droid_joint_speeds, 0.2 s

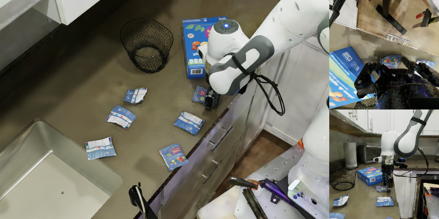R joints 9 -2 4 -157 2 157 -24, 391 88 2, 1 0 -100, -59 81 0, 80. Camera -263 732 1202, 48 -33 -81, -56 -83 0

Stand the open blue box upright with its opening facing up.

[0.01, 0.00, -0.01, 0.01, 0.03, -0.02, -0.02, 0.22]
